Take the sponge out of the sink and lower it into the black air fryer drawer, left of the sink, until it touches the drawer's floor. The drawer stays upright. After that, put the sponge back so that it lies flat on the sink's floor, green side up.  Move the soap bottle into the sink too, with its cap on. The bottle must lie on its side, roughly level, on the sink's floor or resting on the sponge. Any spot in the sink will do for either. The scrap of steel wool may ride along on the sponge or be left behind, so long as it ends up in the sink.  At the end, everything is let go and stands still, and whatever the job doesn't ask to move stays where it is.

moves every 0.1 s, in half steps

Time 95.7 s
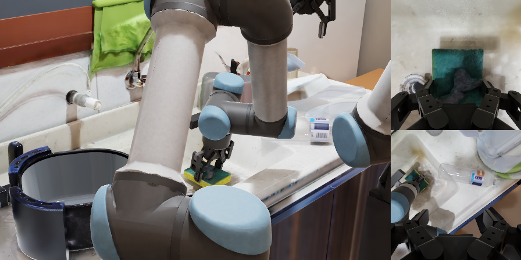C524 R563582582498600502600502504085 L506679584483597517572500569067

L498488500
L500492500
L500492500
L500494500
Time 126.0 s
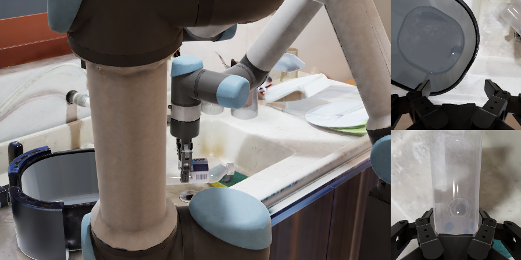C524 R488669564496600499488500599061 L464611499500600500567500574085

R435552427500494502490
R460532454
R478518475
R488508488
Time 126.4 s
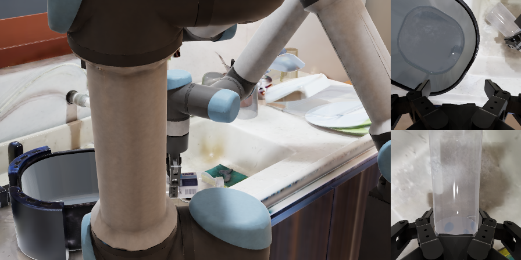C524 R482674557496600499486500599061 L464611499500600500567500574085

R493504495
R496500499
hold
hold
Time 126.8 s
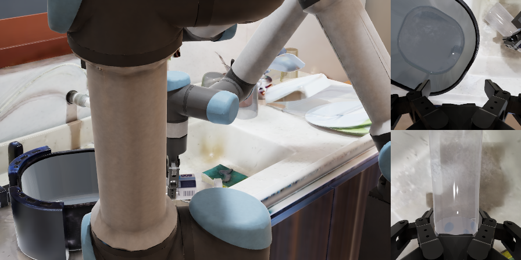C524 R482675556496600500486500599061 L464611499500600500567500574085

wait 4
R502504502
R502508502
R502512502
R502516500
R502516500
R502516500
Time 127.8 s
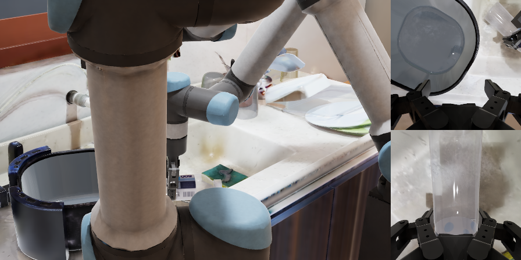C524 R481676556495600500486500599061 L464611499500600500567500574085

R504512499500500500524
R504510499500500500524
R504508497500500500524
R504508497498500498524
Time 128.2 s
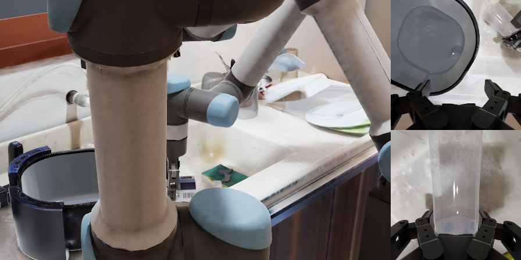C524 R481676557495600500486500599061 L464611499500600500567500574085

R504494497498500498524
R504480499498500498510
R502468500
R500456500
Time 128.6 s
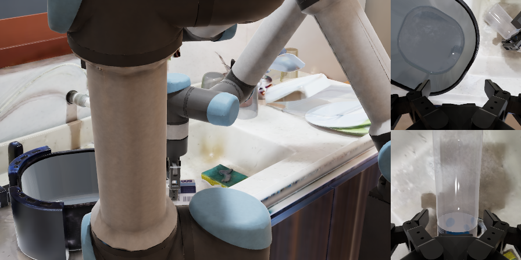C524 R482676556496600499486501599085 L464611499500600500567500574085

R498448500
R498456500
R496452503
R496450503
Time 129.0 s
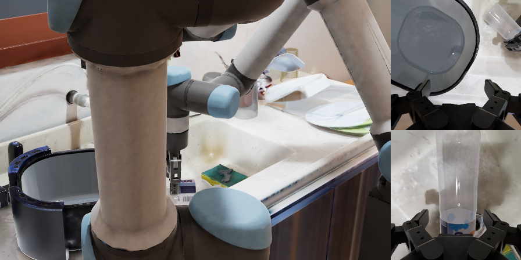C524 R483671556497600499486501599085 L464611499500600500567500574085

R496446503
R496444503
R496442503
R496452503
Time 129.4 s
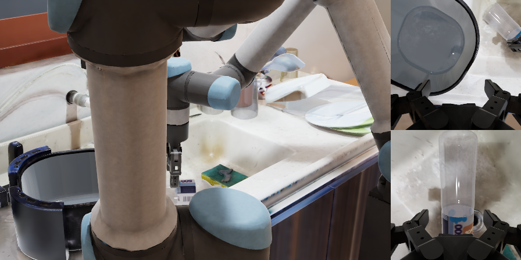C524 R483666556497600499486501599085 L464611499500600500567500574085

R496452503
R496450503
R496446501
R496442501
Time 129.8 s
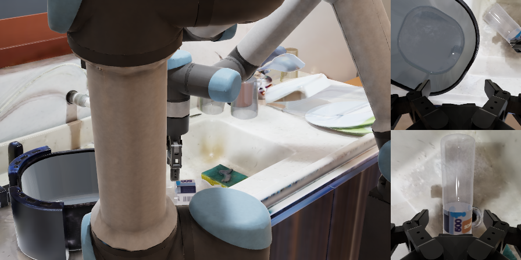C524 R483661556497600499486501599085 L464611499500600500567500574085

R496440501
R496440503
R496440503
R496446503
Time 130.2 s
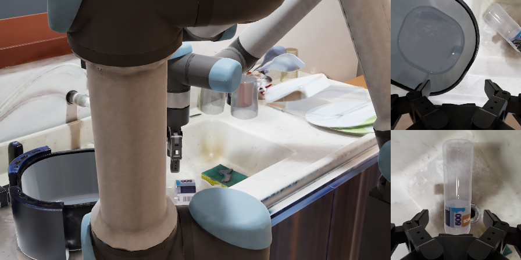C524 R484656556497600499486501599085 L464611499500600500567500574085

R496456503
R494468501
R494478501
R494484501
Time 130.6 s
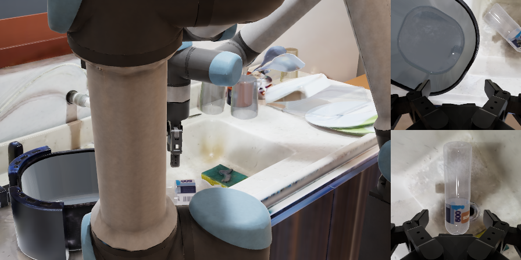C524 R484653556497600499486501599085 L464611499500600500567500574085

R494486501
R494488501
R496488501
R496492501
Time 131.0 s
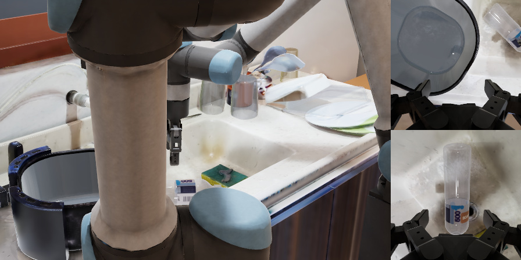C524 R483651556496600499486501599085 L464611499500600500567500574085

R498494500
hold
hold
hold
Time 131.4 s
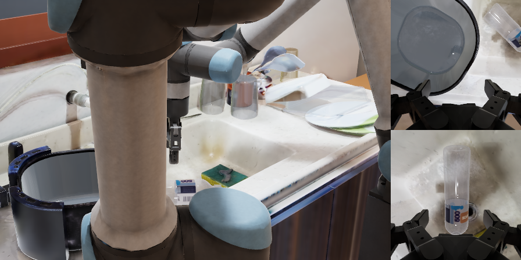C524 R483651557496600499486501599085 L464611499500600500567500574085

hold
hold
hold
hold
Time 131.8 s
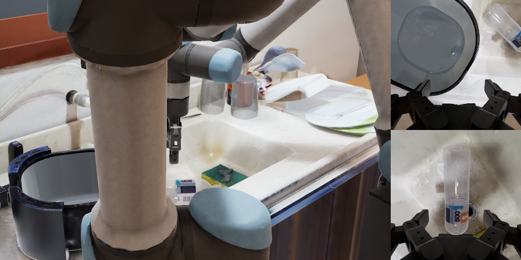C524 R483651557496600499486501599085 L464611499500600500567500574085

hold
hold
hold
hold
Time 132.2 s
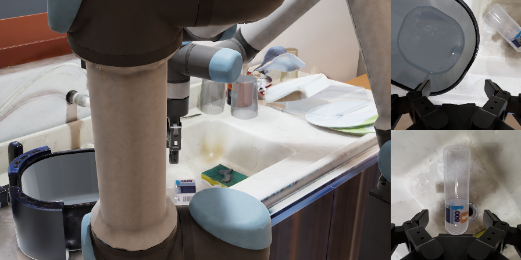C524 R483651557496600499486501599085 L464611499500600500567500574085

hold
hold
hold
hold
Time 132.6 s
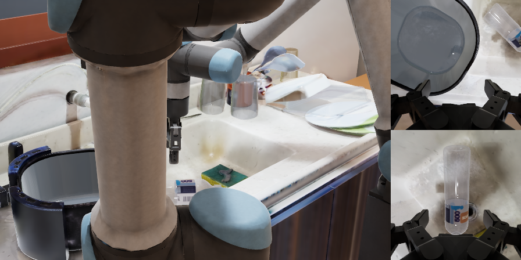C524 R483651557496600499486501599085 L464611499500600500567500574085

done
